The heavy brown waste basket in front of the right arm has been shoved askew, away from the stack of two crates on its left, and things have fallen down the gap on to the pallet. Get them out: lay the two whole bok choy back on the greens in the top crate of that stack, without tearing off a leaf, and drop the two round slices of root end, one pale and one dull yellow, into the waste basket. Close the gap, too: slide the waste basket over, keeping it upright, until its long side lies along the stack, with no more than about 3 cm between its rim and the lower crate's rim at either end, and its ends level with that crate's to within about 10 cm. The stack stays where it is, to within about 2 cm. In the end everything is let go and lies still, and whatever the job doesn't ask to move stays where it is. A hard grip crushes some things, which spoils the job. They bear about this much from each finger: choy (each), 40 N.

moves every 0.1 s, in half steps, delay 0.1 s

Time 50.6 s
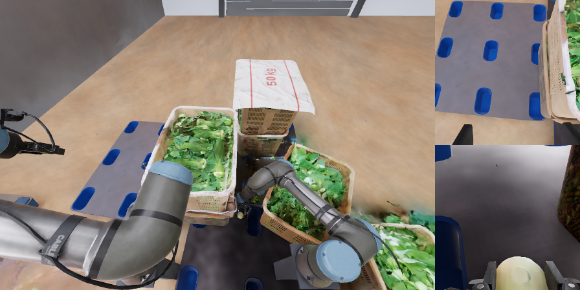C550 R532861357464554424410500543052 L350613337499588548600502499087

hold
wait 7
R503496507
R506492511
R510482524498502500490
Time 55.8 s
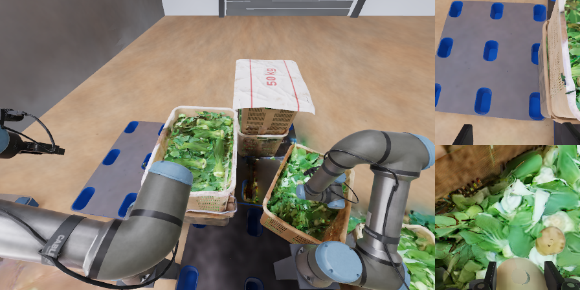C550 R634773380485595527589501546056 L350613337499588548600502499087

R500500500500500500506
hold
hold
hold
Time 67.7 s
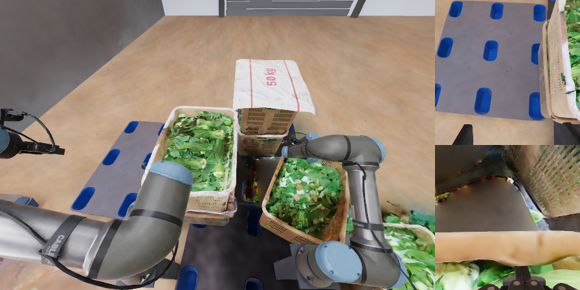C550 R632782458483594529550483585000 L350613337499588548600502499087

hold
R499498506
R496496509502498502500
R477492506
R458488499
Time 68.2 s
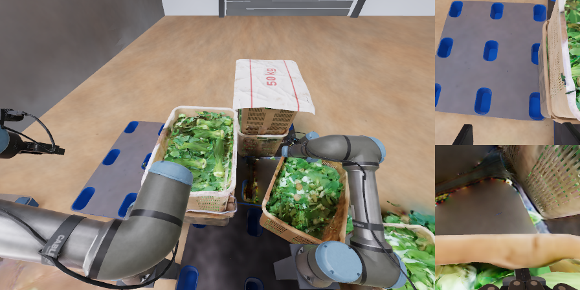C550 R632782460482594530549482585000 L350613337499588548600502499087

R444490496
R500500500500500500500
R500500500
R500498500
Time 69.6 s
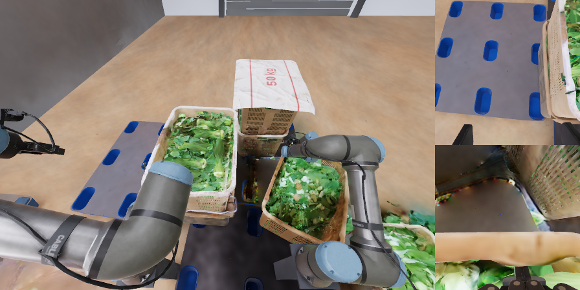C550 R629782459482594529548483586000 L350613337499588548600502499087

R533506496
R525504498
R508506499
R500504498
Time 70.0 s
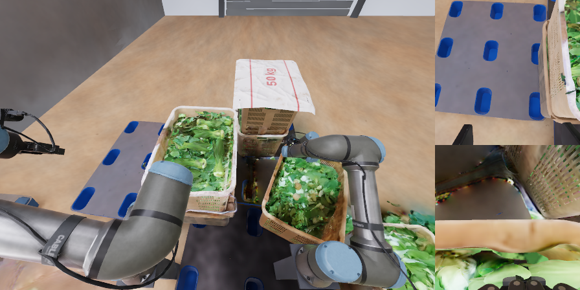C550 R632782459482594529548482586000 L350613337499588548600502499087

R500504498
R479502513500498502500
R459502525
R441492522
R440482508
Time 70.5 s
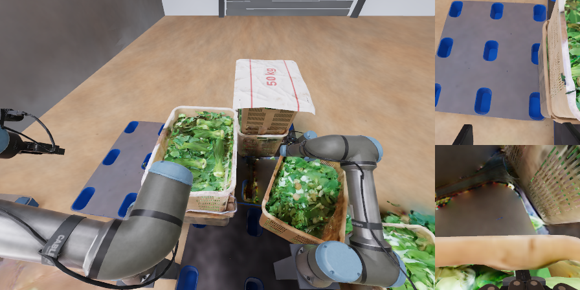C550 R629782461482594529548483586000 L350613337499588548600502499087

R500500500
R500500500500500500500
R509500506
R506500503
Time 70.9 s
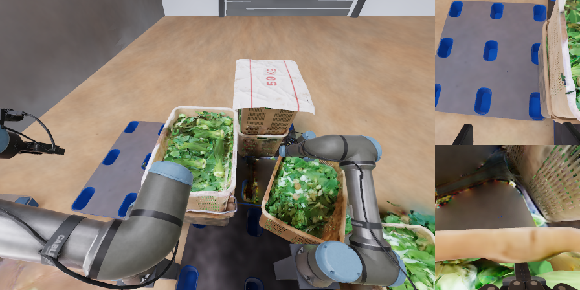C550 R628783460483594528548483586000 L350613337499588548600502499087

R508502501
hold
hold
R478496508502496502500
R456490517504494503500
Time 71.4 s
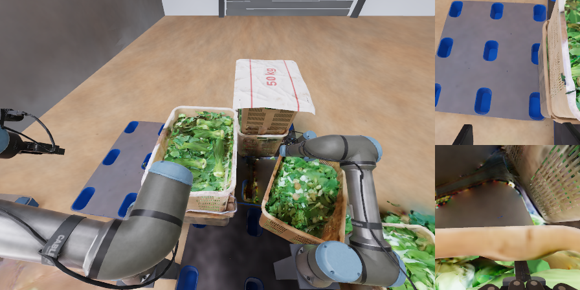C550 R628782461482594528548483586000 L350613337499588548600502499087

R438484515504494503500
R432478508
R500500500500500500500
R500500500
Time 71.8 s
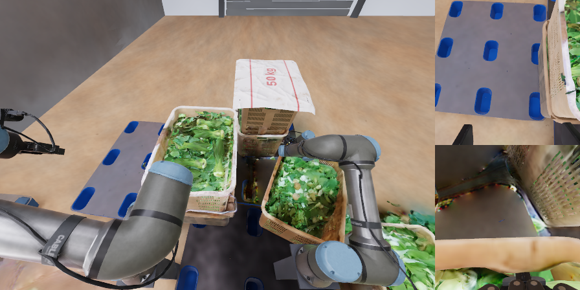C550 R625782461482594528547483587000 L350613337499588548600502499087

R522502504
R515500505
R508504499
hold
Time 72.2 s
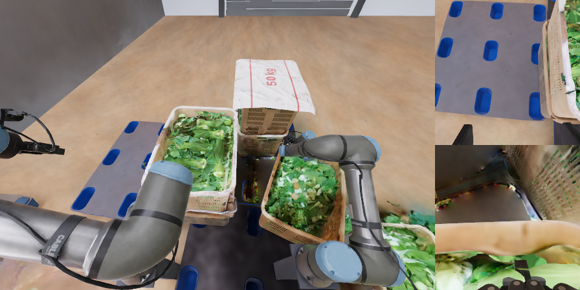C550 R627782462482594529547483587000 L350613337499588548600502499087

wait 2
R473498503500494500500
R446496509500490502500
R429488502500490502500
R432478492
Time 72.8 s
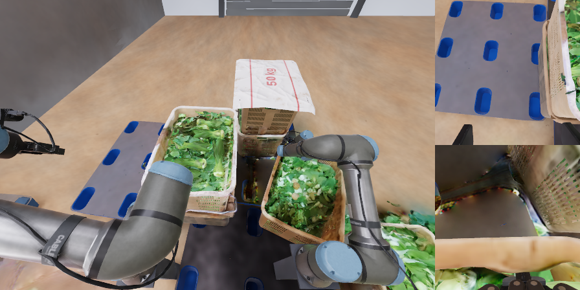C550 R623782462481594528545483588000 L350613337499588548600502499087

R500500500500500500500
R500500500
R531506508
R530502513
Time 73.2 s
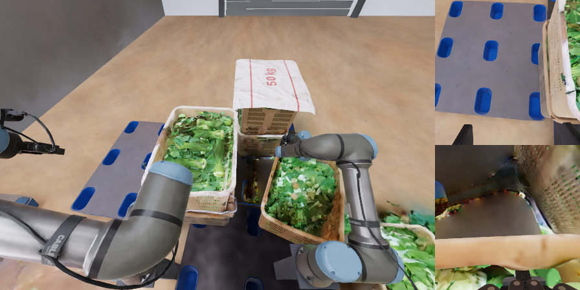C550 R620782460481594527544484588000 L350613337499588548600502499087

hold
hold
hold
R472496507502494500500
R445492513502490500500
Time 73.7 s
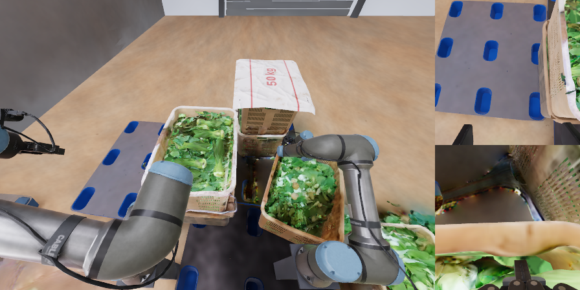C550 R622782461481594527544484588000 L350613337499588548600502499087

R428484503502492500500
R500500500500500500500
R500500500
hold
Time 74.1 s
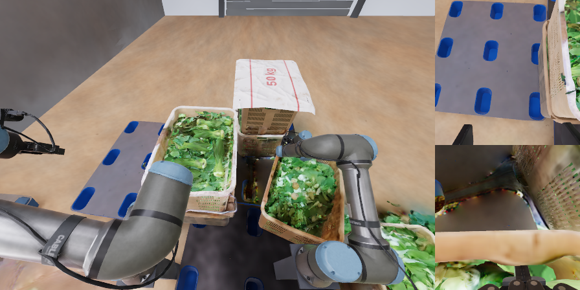C550 R620782461480594527542483589000 L350613337499588548600502499087

R511502496
hold
hold
R475492506
R451484514502498502500
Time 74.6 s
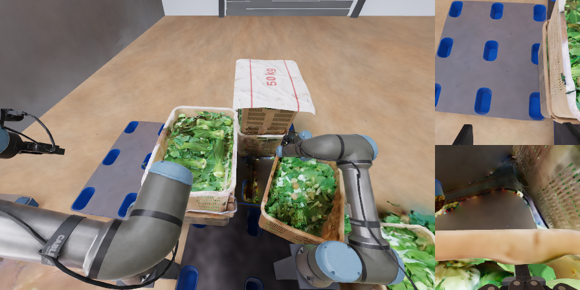C550 R620783461480594527542483589000 L350613337499588548600502499087

R434478505
R500500500500500500500
R500500500
R540508503
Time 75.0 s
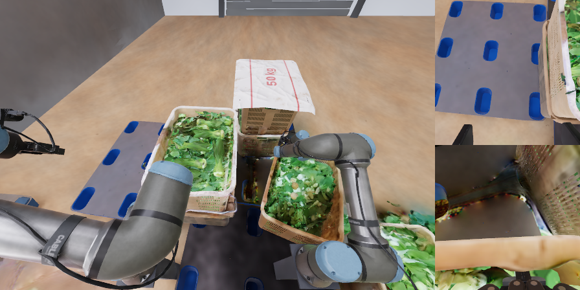C550 R617782460481594527542483589000 L350613337499588548600502499087

R519506505
R508504501
hold
hold
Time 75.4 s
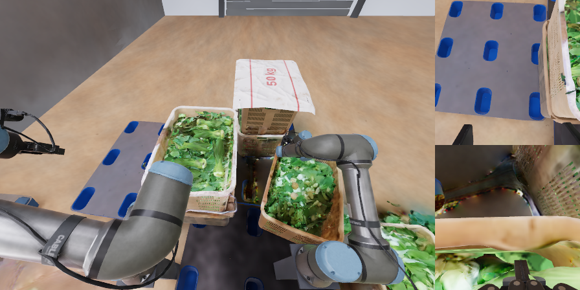C550 R620783461481594527542483589000 L350613337499588548600502499087

R470498511502496502500
R439492522503490505500
R425484511501492504500
R432480492
R500500500500500500500
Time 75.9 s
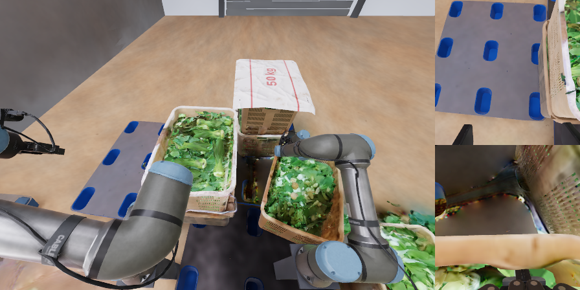C550 R616782462480594527540483590000 L350613337499588548600502499087

R500500500500500500500
R515506507
R501500504
R506500503
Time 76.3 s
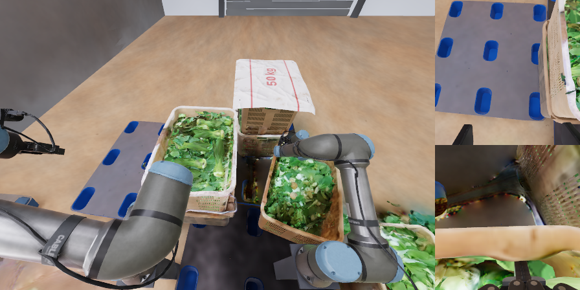C550 R616782462480594526540483590000 L350613337499588548600502499087

hold
hold
R474494508502496502500
R446486517503494505500
R430482508504494503500
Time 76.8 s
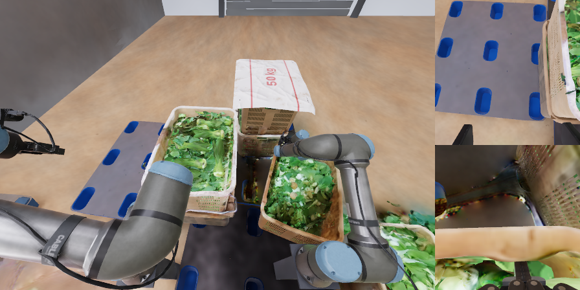C550 R614782462480594527539483590000 L350613337499588548600502499087

R500500500500500500500
R500500500
hold
R507502495
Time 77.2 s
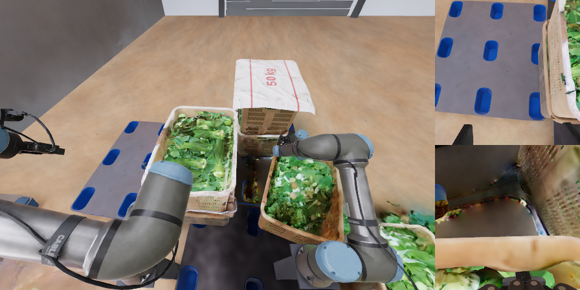C550 R614782462479594526539483591000 L350613337499588548600502499087

hold
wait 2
R478492508
R457484515502498502500
R440478506
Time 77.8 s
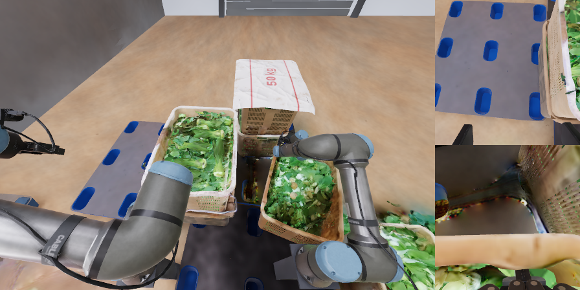C550 R613783462479594526539483591000 L350613337499588548600502499087

R500500500500500500500
R500500500
R508498510
R507496507
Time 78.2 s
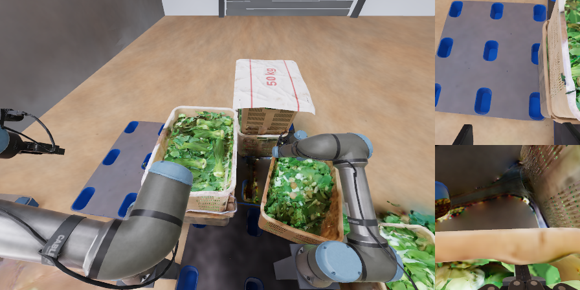C550 R613783461480595526539484591000 L350613337499588548600502499087

R508500503
hold
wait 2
R473490514502496502500
R449480525503494505500
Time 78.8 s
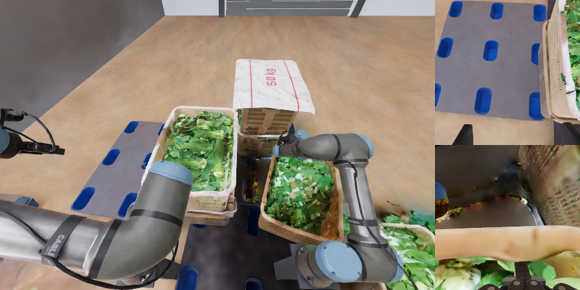C550 R613783461480594526539483591000 L350613337499588548600502499087

R431478520503494505500
R500500500500500500500
R500500500
R503502496
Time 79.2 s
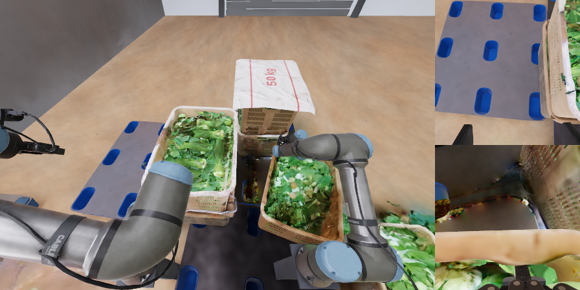C550 R612782462479594525538484591000 L350613337499588548600502499087

R510506490
hold
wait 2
R477488516
R452478530502498502500
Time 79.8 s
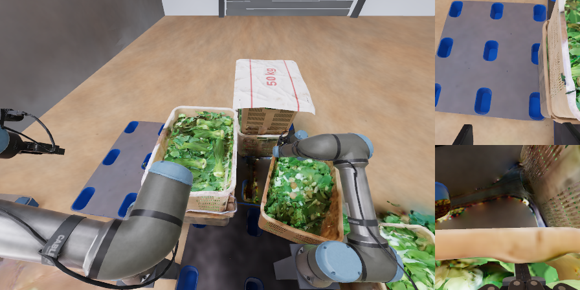C550 R613783461479594526538484591000 L350613337499588548600502499087

R435474525
R500500500500500500500
R500500500
hold
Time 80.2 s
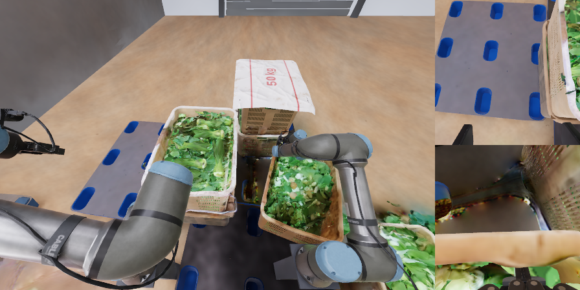C550 R612783461480595525538485591000 L350613337499588548600502499087

R508504491
hold
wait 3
R476486518502498502500
R453472534505496505500
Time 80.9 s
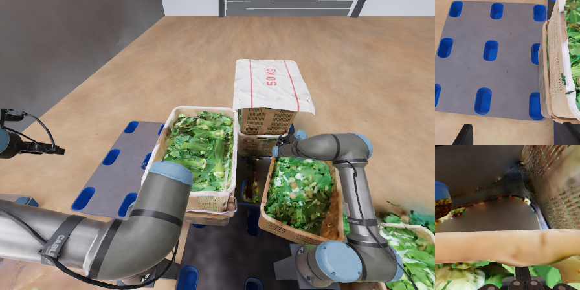C550 R612783461480595525538484591000 L350613337499588548600502499087

R434470529506498503500
R500500500500500500500
R500500500
R516500503
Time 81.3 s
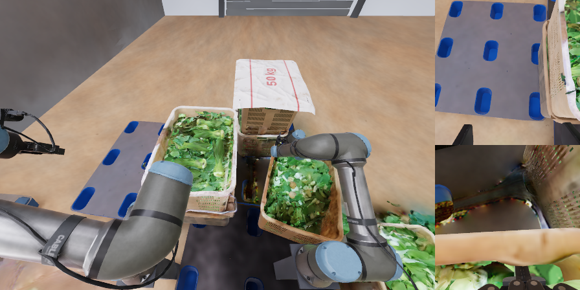C550 R610783460480595524539485591000 L350613337499588548600502499087

R511498504
R508500501
hold
hold
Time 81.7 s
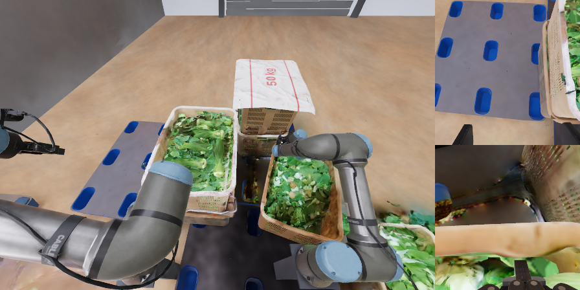C550 R612783461480595524538485591000 L350613337499588548600502499087

R473494515504494503500
R445486533508490503500
R428480526508492503500
R500500500500500500500
R500500500500500500500
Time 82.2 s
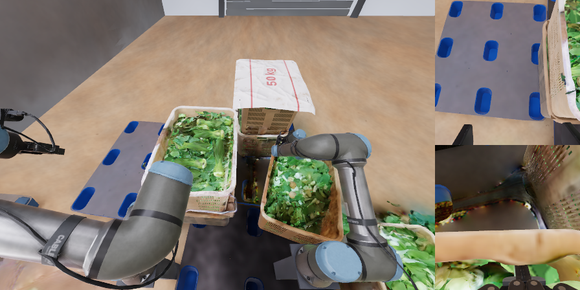C550 R610783462479595524536484592000 L350613337499588548600502499087

R503502496
R507504493
hold
hold
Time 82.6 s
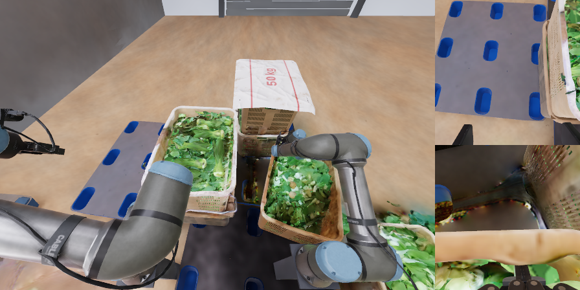C550 R610783462479595524536485592000 L350613337499588548600502499087

R477490514504498501500
R452480528506496503500
R435476523506496503500
R500500500500500500500
R500500500
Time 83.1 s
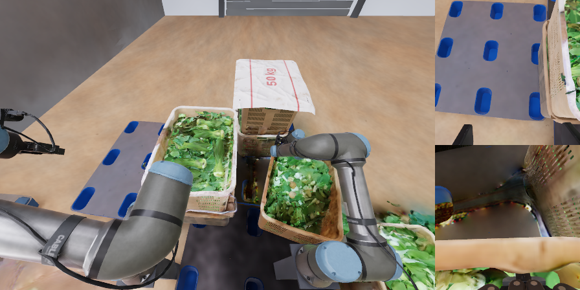C550 R608783462479595525536484592000 L350613337499588548600502499087

R514500502
R509498506
R508500503
hold
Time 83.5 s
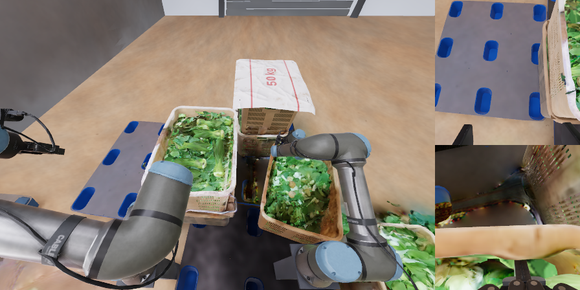C550 R609782462479594525536484592000 L350613337499588548600502499087

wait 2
R475496514502496502500
R450490530504492503500
R433484523504492503500
R500500500500500500500
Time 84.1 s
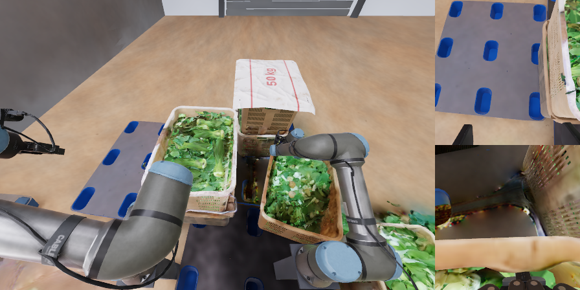C550 R607782463478594525535484592000 L350613337499588548600502499087

R500500500
R490500500
R505504493
hold
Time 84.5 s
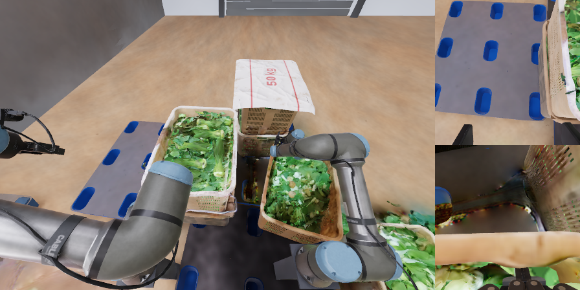C550 R608783462478594525535484592000 L350613337499588548600502499087

hold
R479490515
R459478527502498502500
R439476522
R500500500500500500500
